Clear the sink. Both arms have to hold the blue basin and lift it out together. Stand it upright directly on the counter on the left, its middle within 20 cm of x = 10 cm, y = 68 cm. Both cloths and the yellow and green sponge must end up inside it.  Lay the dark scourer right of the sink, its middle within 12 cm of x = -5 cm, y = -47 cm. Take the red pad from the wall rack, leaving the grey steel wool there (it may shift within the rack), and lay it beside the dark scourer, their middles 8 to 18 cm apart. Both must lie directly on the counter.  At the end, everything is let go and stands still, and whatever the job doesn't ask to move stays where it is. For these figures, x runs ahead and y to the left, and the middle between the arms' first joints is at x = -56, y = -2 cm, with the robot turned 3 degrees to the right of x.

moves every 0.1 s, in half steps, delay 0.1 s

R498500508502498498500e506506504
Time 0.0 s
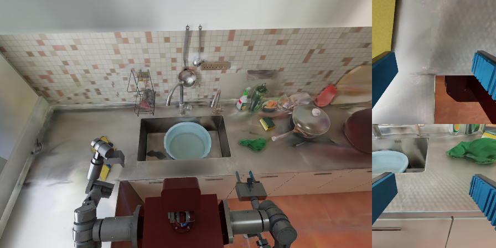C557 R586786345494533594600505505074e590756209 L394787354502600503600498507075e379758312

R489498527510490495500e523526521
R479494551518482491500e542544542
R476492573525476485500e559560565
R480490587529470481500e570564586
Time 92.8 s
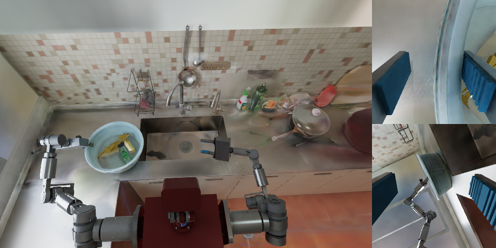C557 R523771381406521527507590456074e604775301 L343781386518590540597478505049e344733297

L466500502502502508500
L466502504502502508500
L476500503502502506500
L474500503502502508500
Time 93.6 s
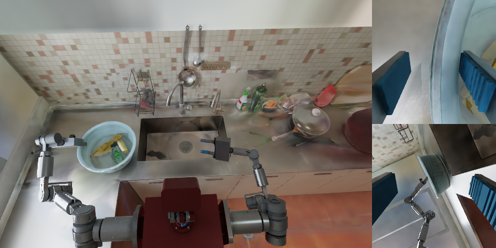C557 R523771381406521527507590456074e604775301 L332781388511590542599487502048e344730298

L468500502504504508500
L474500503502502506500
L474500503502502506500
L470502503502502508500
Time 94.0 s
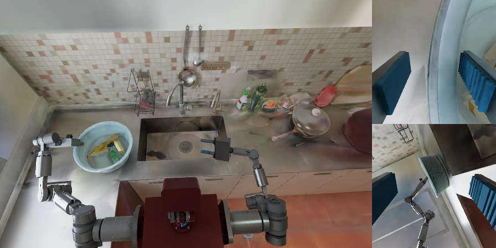C557 R523771381406521527507590456074e604775301 L327781388508590544600491500048e343729298

L468500504502502508500
L466500504504502508500
L468500504504504508500
L468500502504504508500
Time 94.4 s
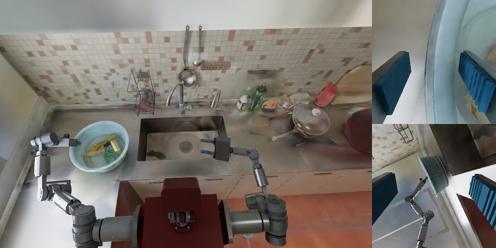C557 R523771381406521527507590456074e604775301 L321781390505589546600496498048e343728298

L476500501502502506500
L476500501502500506500
L470500501504500508500
L466500498504500508500
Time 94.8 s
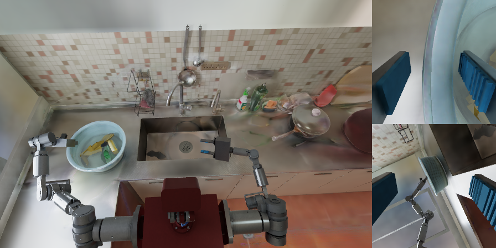C557 R523771381406521527507590456074e604775301 L317780391501588548600500498048e343727298

L466500498504502508500
L466502498504502508500
L466500500504500508500
L474500499502500506500
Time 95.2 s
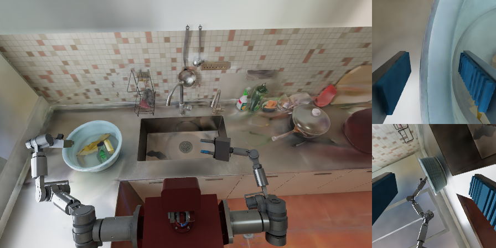C557 R523771381406521527507590456074e604775301 L310780391498586551600504497048e342727297

L476500499504500506500
L472500499504500506500
L468502498504502506500
L464500498504502508500
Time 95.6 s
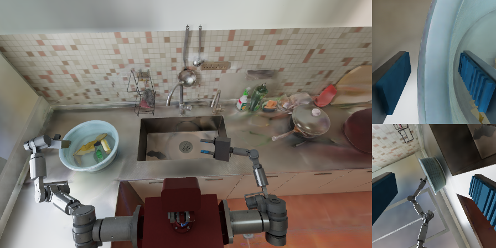C557 R523771381406521527507590456074e604775301 L305780391495584554600508497048e342727297

L466500498504500508500
L474500499504500506500
L474500499504502506500
L472500499504502508500
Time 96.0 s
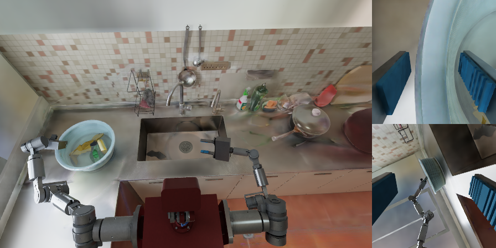C557 R523771381406521527507590456074e604775301 L300780392492582557599511497048e342727296

L470500499504500508500
L472500499504500506500
L474500499504502506500
L482500499
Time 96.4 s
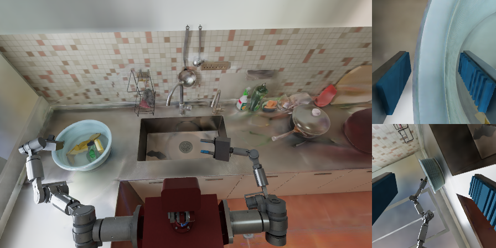C557 R523771381406521527507590456074e604775301 L295780392489580559599516498048e342727296

L482500499
L482500499502500504500
L482498499504500506500e498504496
L484500497
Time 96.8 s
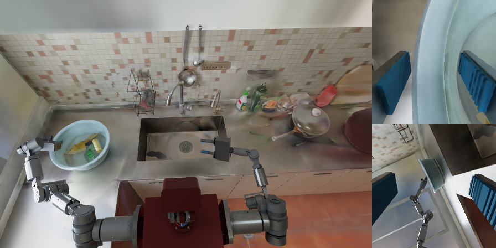C557 R523771381406521527507590456074e604775301 L292780392487578561598517498048e342726297

L484500497502502504500
L484500499
L486500499
L488500499502500504500
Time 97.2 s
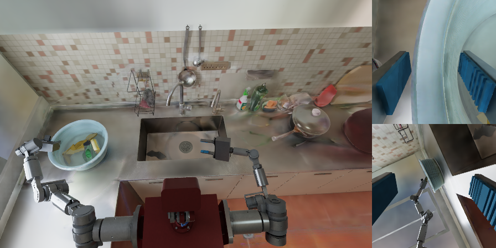C557 R523771381406521527507590456074e604775301 L289780392487578562598519498048e342726297

L490500498e498506494
L490500498
L490500498
L492500498500502504500
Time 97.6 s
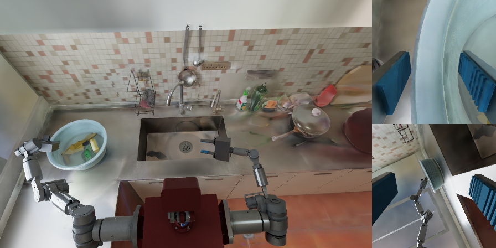C557 R523771381406521527507590456074e604775301 L288780392486577562598519498048e342725297

L492500500
L490502498
L490500498502500504500
L492500498
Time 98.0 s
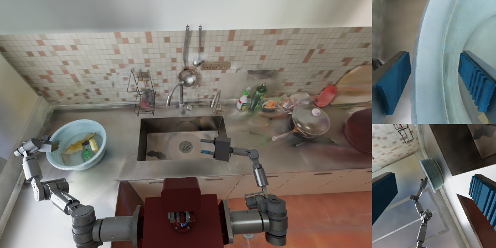C557 R523771381406521527507590456074e604775301 L287780393485576563598521498048e342725298

L492502498
L492500498
L490500498
L490500498500502504500
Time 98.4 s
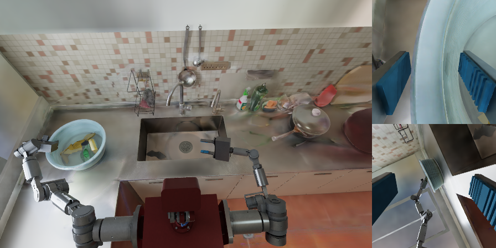C557 R523771381406521527507590456074e604775301 L286780393485576564598521498048e342725298

L492500500
L492502498
L492500498502502502500
L494500498
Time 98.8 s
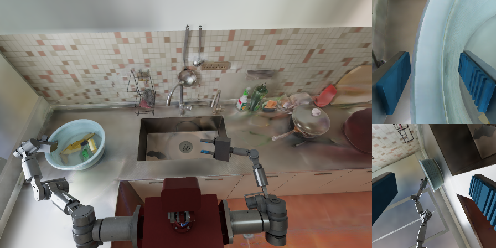C557 R523771381406521527507590456074e604775301 L285779393485575564598522498048e342724298

L496502498
L496502498
L496500496
L496500498
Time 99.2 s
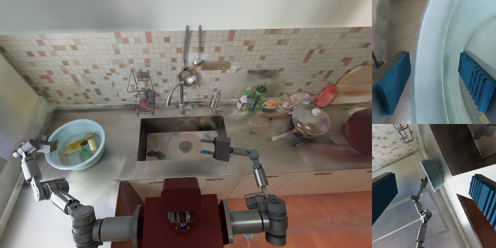C557 R523771381406521527507590456074e604775301 L285779393485575565597522498048e342725298

L496502498
L496500498
L496500498
L496500498
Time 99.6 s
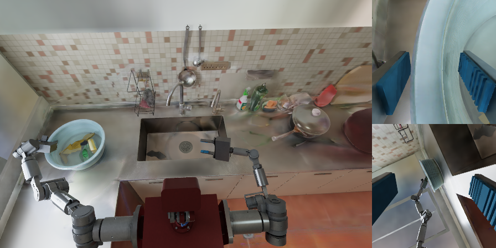C557 R523771381406521527507590456074e604775301 L285779393485575565598522498048e342725298

L496502496
L496502498
L496500498
hold
L496502498
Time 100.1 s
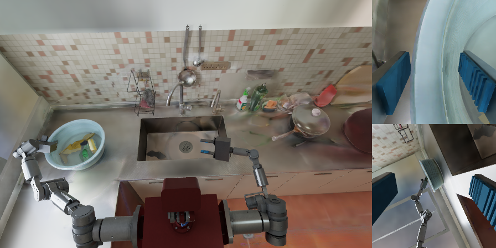C557 R523771381406521527507590456074e604775301 L285779393485575565597522498048e342725297

L508502496498500502527
L520500497498500502527
L514494491498500502507
L504480490
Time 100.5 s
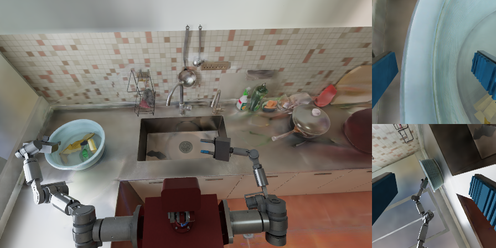C557 R523771381406521527507590456074e604775301 L287779391483575564597524498075e341727294

L498476492
L500474492
L500472494
L500474496
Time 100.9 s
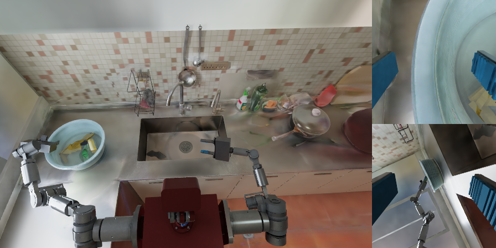C557 R523771381406521527507590456074e604775301 L287774390483575563597524498075e340727292

L500472496
L500472496
L500472496
L500470496
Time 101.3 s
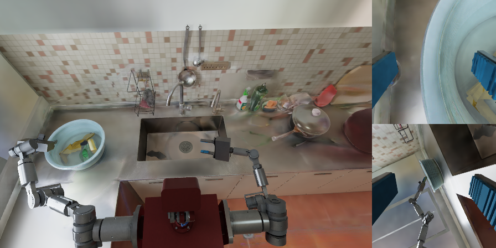C557 R523771381406521527507590456074e604775301 L287769389483576563597524498075e339725291

L498472496
L500472498
L500482498
L500494500
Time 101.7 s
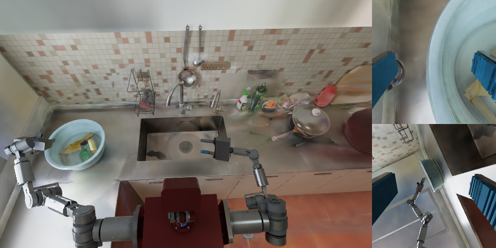C557 R523771381406521527507590456074e604775301 L287763388483575563597524498075e338723291

L500500500
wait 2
L510502504e502502502
L539506520498504496500e505506510
L578512538494508492500e513506525
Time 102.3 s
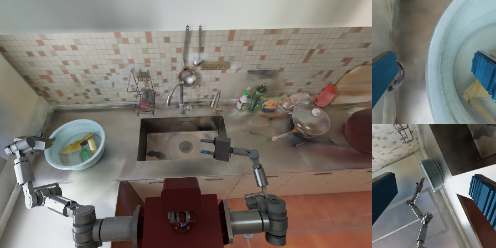C557 R523771381406521527507590456074e604775301 L290764389484576563597523497075e339723292

L617512554492510492500e518512535
L645512559490510492500e524516539
L669508560490512492500e530514548
L687498557492514494500e535514552
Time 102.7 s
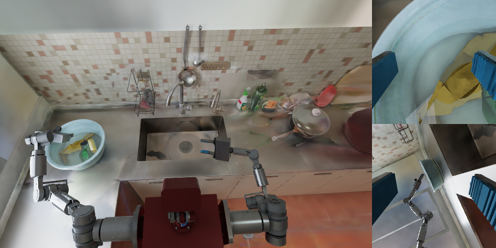C557 R523771381406521527507590456074e604775301 L321766402494581559598515489075e344726300

L698490548492514496500e541512554
L704478536496512498500e547508556
L701470524500512498500e547506552
L688464511502510500500e550502551
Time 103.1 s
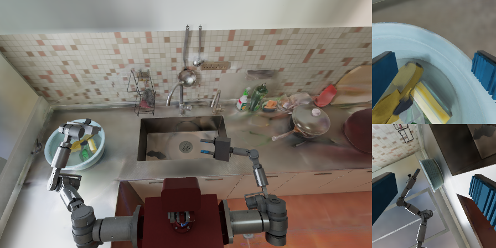C557 R523771381406521527507590456074e604775301 L365762410502583556597511480075e353728311

L670458500504508500500e548498546
L649458491506508500500e544496538
L621464488508508498500e537498530
L583472488506506498500e525498519
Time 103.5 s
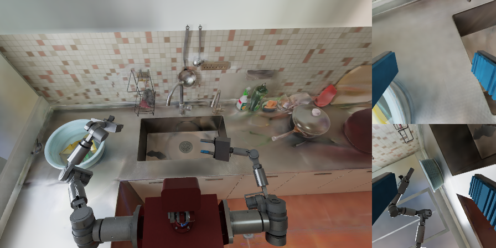C557 R523771381406521527507590456074e604775301 L398754409506580559596511475075e362727320

L548484492e515496513
L518494497e506498504
hold
hold
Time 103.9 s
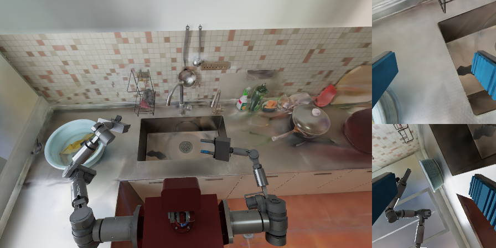C557 R523771381406521527507590456074e604775301 L403752408507580560596511474075e365727322

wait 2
L504504506502498498500e502506500
L513518519502490490500e512516503
L526536531499482480500e524526507
L540554544497476472500e538536510
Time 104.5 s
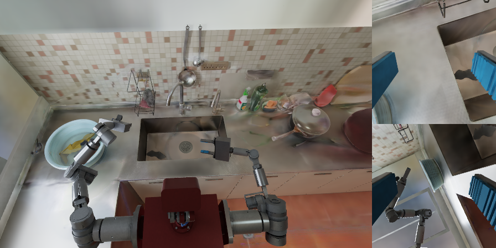C557 R523771381406521527507590456074e604775301 L406755411508579561598504481075e368730323

L551572553498470466500e548548510
L559590553498466462500e556556507
L568608551494462458500e566562503
L574624542492460458500e574564498
